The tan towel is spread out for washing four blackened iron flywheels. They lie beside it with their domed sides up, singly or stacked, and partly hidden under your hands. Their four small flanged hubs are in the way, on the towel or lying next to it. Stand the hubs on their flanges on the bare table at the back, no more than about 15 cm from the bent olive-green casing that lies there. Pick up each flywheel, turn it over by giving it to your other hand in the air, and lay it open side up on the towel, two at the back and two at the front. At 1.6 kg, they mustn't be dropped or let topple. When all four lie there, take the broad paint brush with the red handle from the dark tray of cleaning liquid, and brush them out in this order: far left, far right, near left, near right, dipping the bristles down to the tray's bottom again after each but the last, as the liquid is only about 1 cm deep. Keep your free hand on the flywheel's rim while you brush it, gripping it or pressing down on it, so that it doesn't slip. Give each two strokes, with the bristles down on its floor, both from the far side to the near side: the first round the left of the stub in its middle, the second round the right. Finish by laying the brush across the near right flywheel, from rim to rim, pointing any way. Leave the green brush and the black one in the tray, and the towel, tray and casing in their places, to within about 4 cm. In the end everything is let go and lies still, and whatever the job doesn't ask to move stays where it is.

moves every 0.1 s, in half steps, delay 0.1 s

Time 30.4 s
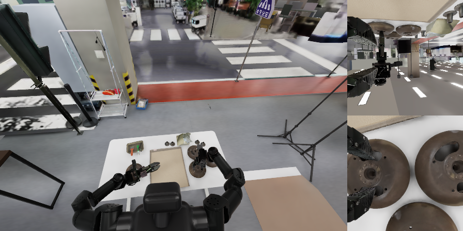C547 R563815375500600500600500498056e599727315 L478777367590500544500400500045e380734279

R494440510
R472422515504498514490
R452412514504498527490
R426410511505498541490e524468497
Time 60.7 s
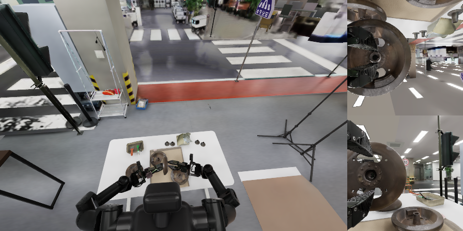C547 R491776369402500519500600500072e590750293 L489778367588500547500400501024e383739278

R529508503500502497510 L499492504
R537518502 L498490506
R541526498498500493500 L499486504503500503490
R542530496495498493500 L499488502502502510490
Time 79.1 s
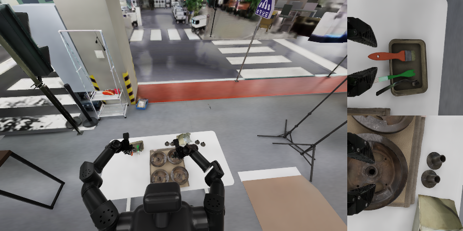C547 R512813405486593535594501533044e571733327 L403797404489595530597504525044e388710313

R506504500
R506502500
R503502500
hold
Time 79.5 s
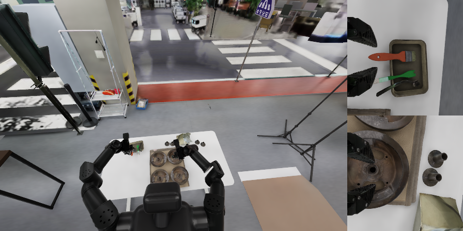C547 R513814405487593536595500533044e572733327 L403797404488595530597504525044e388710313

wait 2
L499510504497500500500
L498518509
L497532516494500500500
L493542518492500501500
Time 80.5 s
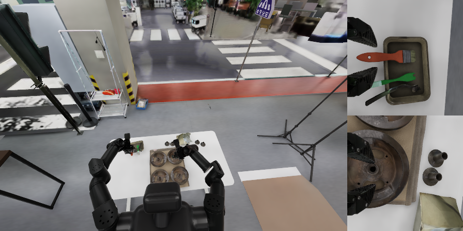C547 R513814405488593536595500532044e572733327 L401807408488596526597505525044e398712320

L499514502500498500460
L498506499500498500460
L501502498500500500466
L503500500500500500479
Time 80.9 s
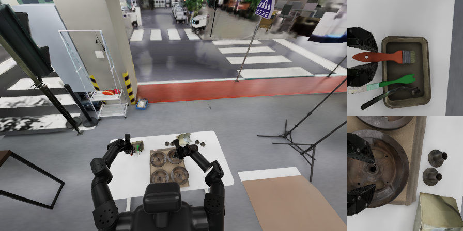C547 R513814405488593536595500532044e572733327 L401809408487596526596506526022e400713321

L503500500498500499479
L502500501498500499479
hold
hold
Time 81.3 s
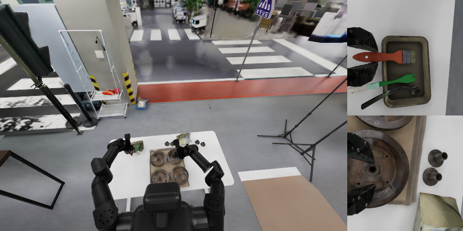C547 R513814405488593536595500532044e572733327 L401809408488596526596505526022e401713322

hold
hold
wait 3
R500488500 L500488500
R500476500 L500474500
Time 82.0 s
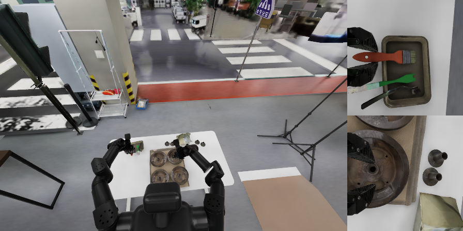C547 R513814405488593535595500532044e572733327 L401809408488596525597506525022e400712322

R500448500 L500436503
R500426503 L500406503
R484428500507490504460 L504386508507504501490
R471444491512480507460 L509382508509508502490
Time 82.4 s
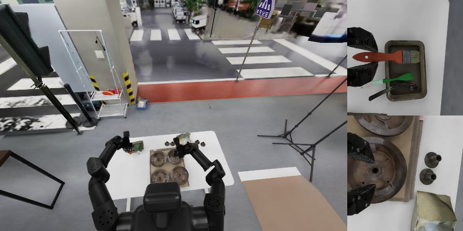C547 R512804405487593536594500533040e574731327 L401796407487596525597506525022e396708320

R448472472518466513465 L527408502516524509490
R434490460523458516485 L543432499527538515490
R423502443524452518500 L560458488533550520490e441516437
R420502440526448519500 L569468483536558522490e448520435
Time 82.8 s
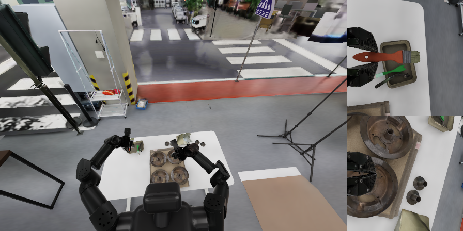C547 R501798400469584543583503555000e581732324 L406779408485590541599513508022e386704312

R425506443523452516500 L578474479536560522490
R437510447520458514500 L575474479536558525490
R458528462511474509500 L573478478534560528490
R479548475505486504500 L573482475530560533490
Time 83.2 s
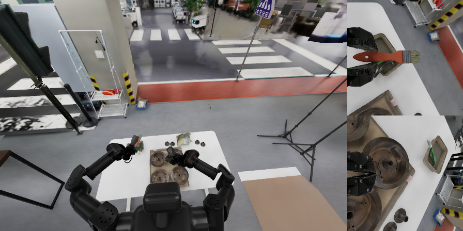C547 R487799392446572543562500578000e588734318 L419773406492572569590535473022e377707301

R493548486502494501500 L569486474528558542490
R499540489 L569490474524558546490
R500520494 L563496475520556554490
R498508496 L555496481519552558490
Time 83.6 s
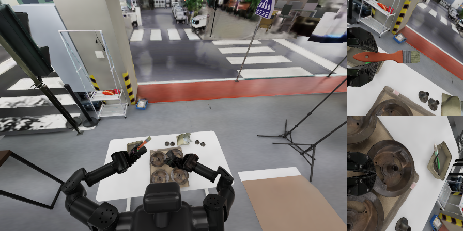C547 R485806389443571542559499581000e588736316 L431769403504556583557567452022e375706297

L555502481514548564490
L551504483515546570490
L550504484513544571490e532478553
L542510481512540573490e541464563
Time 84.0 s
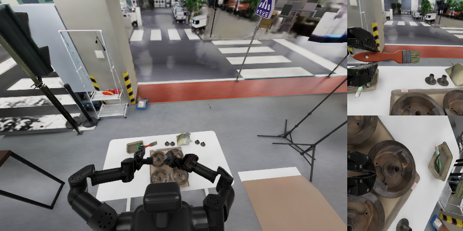C547 R485807389443571542559500581000e587736316 L441768401507548587500588452022e379702304

L542512481513540571490
L540510484514542574490
L536506488514542577490
L536504488514540577490
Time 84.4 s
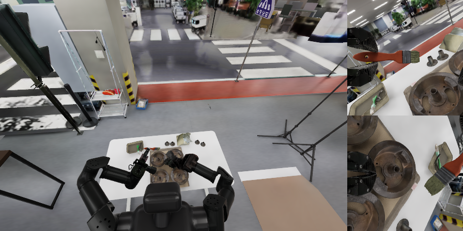C547 R485807389443571542559500581000e587736316 L450770398509543590444577469022e393692319

L535504490517540577490
L535504490515542575490
L532504493515540575490
L531500494516540571490
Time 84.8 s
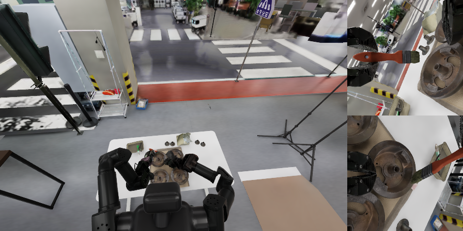C547 R485807389443571542559500581000e587736316 L458771396514540591408538497022e420680332

L518504497515530557490e553496505
L507514495514522548490e461518496
L500520497510516532490
L487526503509508521490e444538498
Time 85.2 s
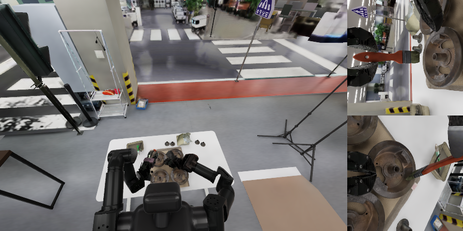C547 R485807389443571542559500581000e587736316 L463772395516540590401506515022e430678334

L501516498506508505490e443536496
L478512505e463524498
hold
hold
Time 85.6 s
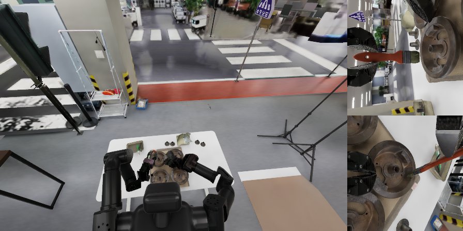C547 R485807389443571542559500581000e587736316 L463775395517538591402500519022e424682334

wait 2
R503508503 L500520497504498498490
R506516505 L498538496505496497490
R509524505 L499568489505496497490e492588501
R507524504 L501576490507494495490e481604492
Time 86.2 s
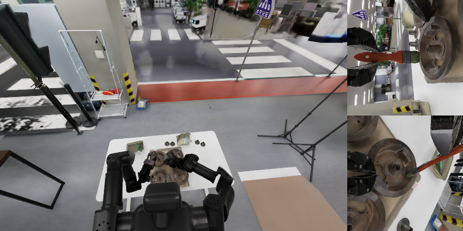C547 R486809390443570542559499581000e587736316 L463779395516535592401501517022e425689334

R504516501 L495564493503494497490
R504512498 L502542494
R504510495 L494518492e465522489
R504510495 L486508486e449510486
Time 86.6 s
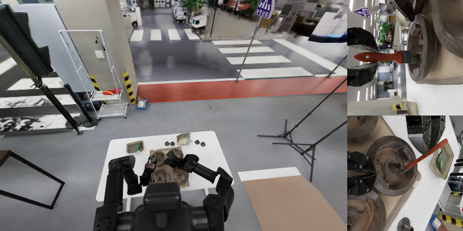C547 R486810391442570542559499581000e587737316 L463789394515532593401502515022e423702333

R505510494 L474504481
R505510494 L479502475497498500490
R504510495 L486502467494500500490e458500485
R504510495 L490502465e447502479
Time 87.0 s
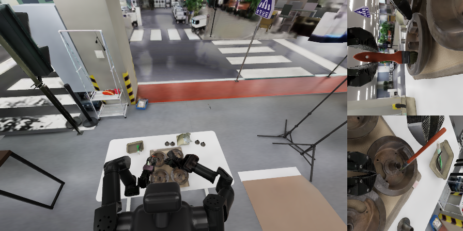C547 R486810391442570542559499581000e587737316 L459789389515533593401502515022e416703331

R504510495 L494502466
R504510495 L506502465496498499490
R504510495 L513504466e469510484
R505510494 L517502467e463514479
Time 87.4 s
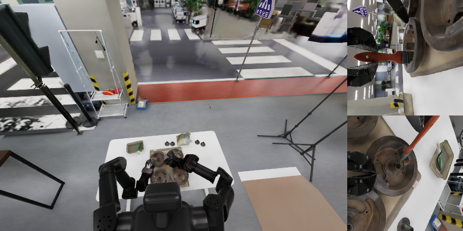C547 R486810391442570542559499581000e587737316 L459789383514535593401502514022e410704329

R505510494 L516504472496498499490
R505510494 L526504472
R505510494 L528504476e492514494
R505510494 L528504482e488514490
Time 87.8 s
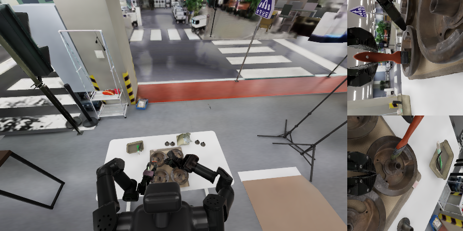C547 R486810391442570542559499581000e587737316 L462790378513536592401501514022e406706327

R505510494 L515486492
R505510494 L508468494
R505510494 L502438507
R505510494 L503420515e465432492
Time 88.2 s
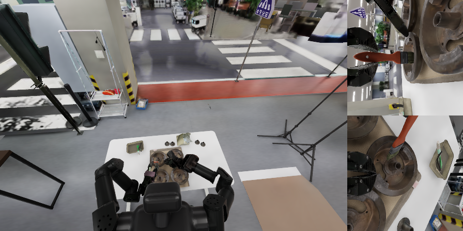C547 R486810391442570542559499581000e587737316 L465786376514537592401502514022e404705326

R505508494 L513438553e477444494
R505508494 L519466586
R505510494 L519498586
R505510494 L518522572
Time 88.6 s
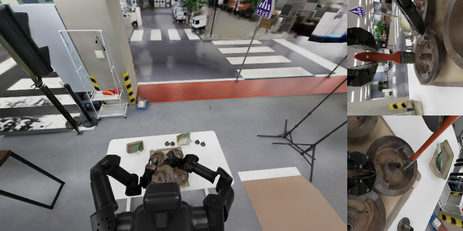C547 R486810391442570542559499581000e587737316 L467778387514537592401502514022e402697326

R505508494 L509554536
R505508494 L505566509
R505510494 L503558497e504548493
R505510494 L504538498e498532493
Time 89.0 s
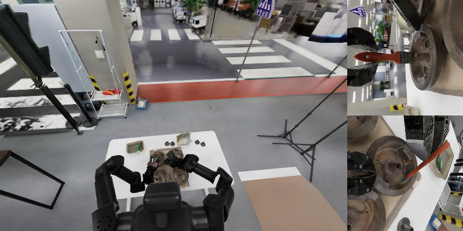C547 R486810391442570542559499581000e587737316 L468787394514537592401502514022e406703327

R505508494 L509514495498500499490
R505508494 L520502488
R505510494 L530496480497502500490
R505510494 L532498475
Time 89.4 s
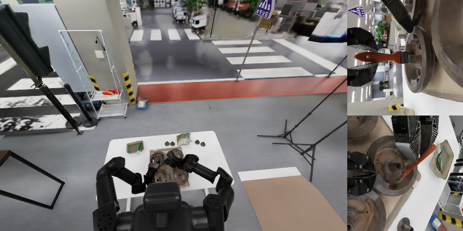C547 R486810391442570542559499581000e587737316 L470790393513537592401502514022e407707327

R505508494 L524498471496502499490
R505508494 L520500467
R505510494 L511500465
R505510494 L507502464
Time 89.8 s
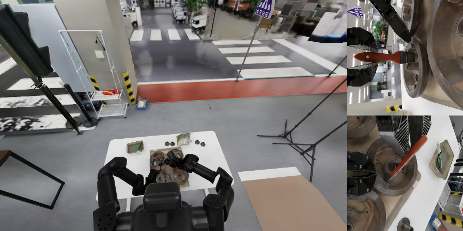C547 R486810391442570542559499581000e587737316 L474789388514539591401502514022e409707328

R505508494 L497504463494500500490
R504508495 L491504464
R505510494 L482502469
R505510494 L476504472e473502485
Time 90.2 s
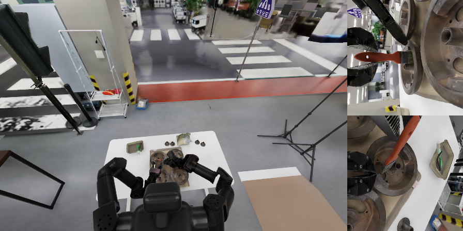C547 R486810391442570542559499581000e587737316 L473789381514540590401502514022e407707327

R505508494 L477504475497500500490e473500485
R505508494 L480506478
R505510494 L488492487
R505510494 L492480494
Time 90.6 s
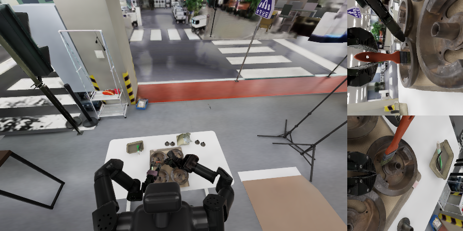C547 R486810391442570542559499581000e587737316 L469789377514541590401502514022e403707325

R505508494 L498450499
R505508494 L500430500
R505510494 L503438503
R504510495 L502456501e481466492
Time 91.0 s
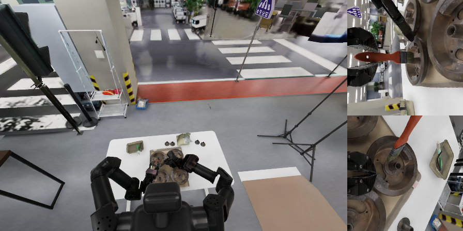C547 R486810391442570542559499581000e587737316 L468780377514542590401502514022e401700325

R505508494 L498480499e484484491
R505508494 L500490500
R505510494
R505510494
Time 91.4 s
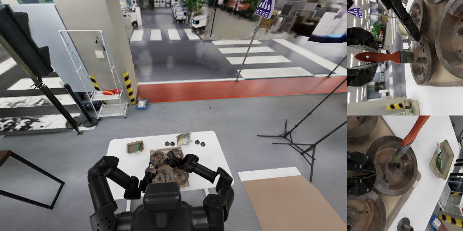C547 R486810391442570542559499581000e587737316 L468776377514541590401502514022e398696324

R505508494
R505508494
R505510494
R505510494
R505508494
R505508494
R505510494
R505510494
R505508494
R505496494 L492492506
R505482494 L483484514
R513452500 L456462531499500502490
R518424510 L437446544
R551426527 L411444566494498500490
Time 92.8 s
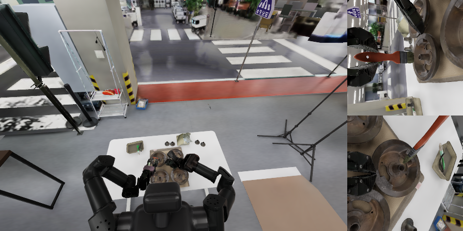C547 R488807388444572540559501581000e590735316 L463772380515543589401503515022e393690320

R582452530 L394458576487498503490e428422418
R616476532 L382464584486496504490e435438416
R624480533 L381472588485494503490
R628486531 L380474593483494504490
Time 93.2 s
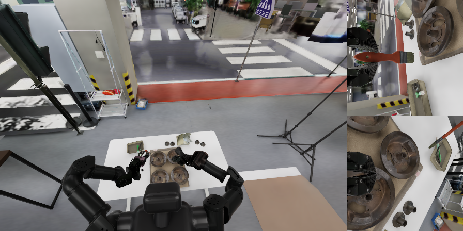C547 R506800393443571540558501581000e600728312 L443767394514554583401504514022e382675307

R622490529 L379478591485496506490
R584512524e523492472 L376478592485496506490e499480489
R551532517e504512483 L374484588482496506490e511488509
R515536504 L379480591483494504490
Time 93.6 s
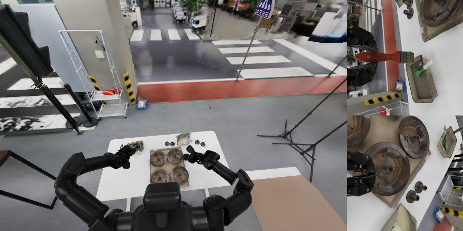C547 R527802397444571541559499581000e608723306 L421766410512566574401503513022e381668303

R502528504 L381484588482496506490
R493510505 L401504571485496506490
R495498503 L417522558489496507490
R494488508 L454564530492498504490
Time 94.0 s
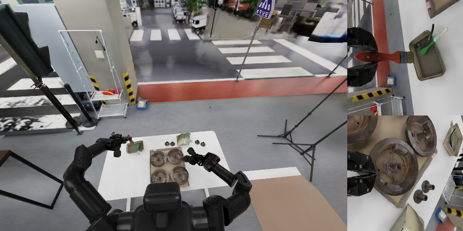C547 R528808397444572541559500581000e607725305 L400764425509575566401503511022e388668311

R494488508 L476588513
R494488508 L493606496e502570523
R495488506 L498604496e503570518
R495490506 L498576499
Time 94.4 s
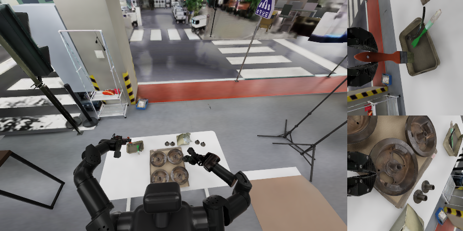C547 R528808397443571541559500581000e607725305 L396780428508576564401502510022e392678318

R496492505 L497554497
R497494503 L499524502
L499514502
L499506502
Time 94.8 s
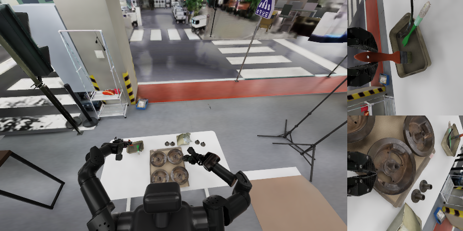C547 R528807398443571542559500581000e607725305 L396789428508577564400503509022e393685320

L500506500
L498490499
L498476499
L497434500
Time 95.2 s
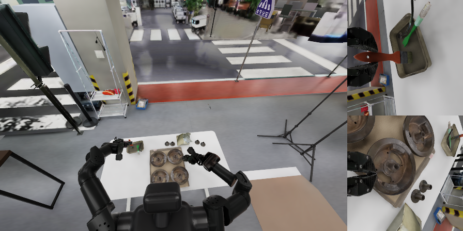C547 R528807398443571542559500581000e607725305 L396788428508577563401503510022e392683319

L496402502
L505386507
L512388505
L548426493508506499490e477466468
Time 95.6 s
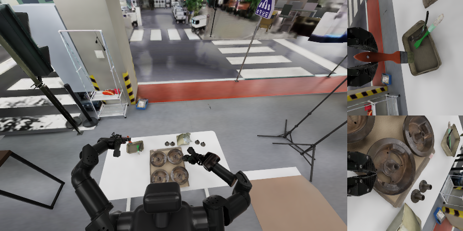C547 R528806398443571542559500581000e607725305 L397771427508577563400502510022e390674315

L578458485511510499490e471486466
L619492470511514496490
L638494472517514496490
L645502465515516494490
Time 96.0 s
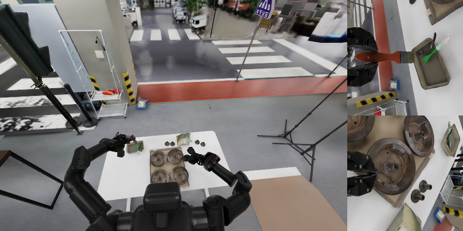C547 R528806398443571542559500581000e607725305 L414763424512571569401502516022e386670310

L644506462514516496490
L642506462514516496490
L646508460514518496490
L644508462513516497490e517534527
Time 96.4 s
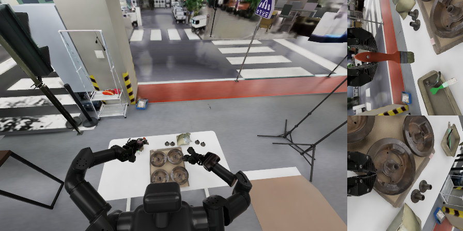C547 R528806398443571542559500581000e607725305 L442763418522562575404502527022e387673312

L644508462513516497490e524540533
L646506463512516495490
L646510460512516495490
L642520462511514496490
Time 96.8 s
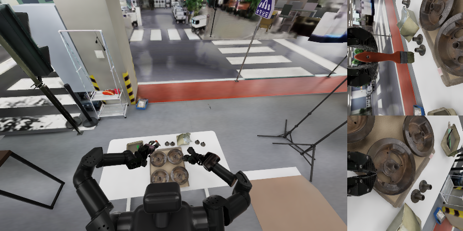C547 R528806398443571542559500581000e607725305 L470763412531554579407500537022e393679319

L640532461510512498490
L622548467504508498490e566562545
L603558471e564568536
L567548483
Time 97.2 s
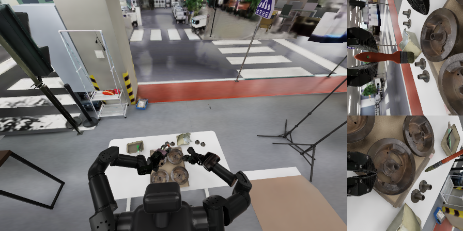C547 R528806398443571542559500581000e607725305 L496769405537549579410499543022e405687328

L546530486
L517512499
L507504501
hold
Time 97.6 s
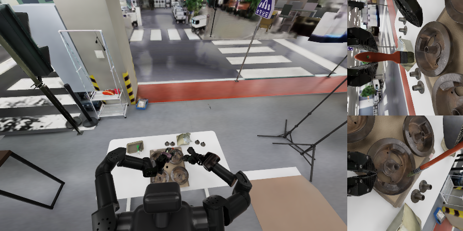C547 R528806398443571542559500581000e607725305 L504774403537549579410499543022e412693331

hold
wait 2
R501510498 L498520499
R501518498 L495538496502502501490
R501528496 L489566491502504501490
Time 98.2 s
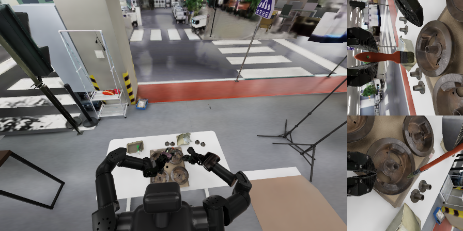C547 R528807398443570542559499581000e607726306 L504775403538548579410499543022e412695331

R501530496 L488578490
R501520496 L489568491
R503510497 L496546492
R503506497 L491518489499502502490
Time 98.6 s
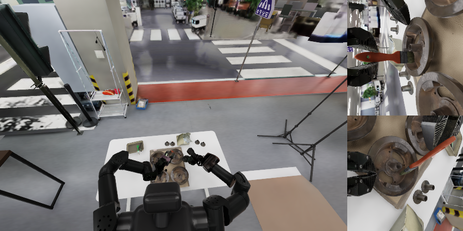C547 R527810398443570542559500581000e606727306 L502787402539548579410499544022e413703330

R503506497 L480510480e475506489
R503506497 L475502474e469502487
R503506497 L479504466494500500490
R503506497 L489504460
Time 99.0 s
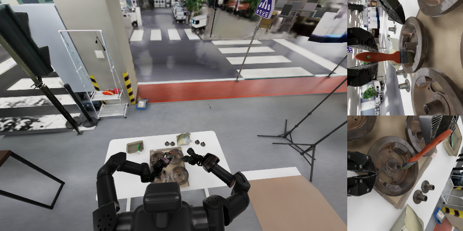C547 R527810398443570542559499581000e606727306 L499789398539549578411498545022e410704329

R503506497 L492502460
R503506497 L503504459496500502490
R503504497 L509504461
R503504497 L518504463
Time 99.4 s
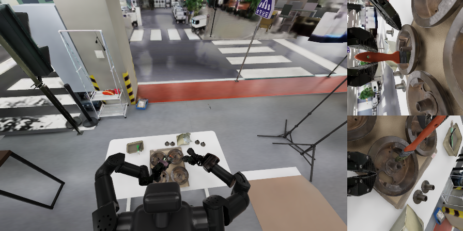C547 R527810398443570542559499581000e606727306 L498789391538551577411499545022e408703328

R503504497 L524506462496500502490
R503504497 L527506471
R503504497 L532504477e515512504
R503504497 L520486488
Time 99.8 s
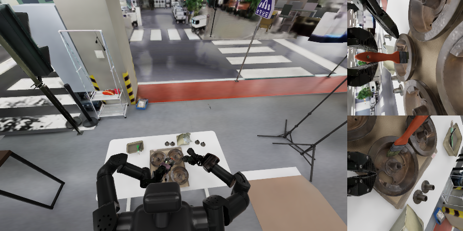C547 R527810398443570542559499581000e606727306 L503789385537552577410499545022e410704329

R501504498 L508468494
R501504498 L502438507
R501504498 L501418517
R501504498 L512436554
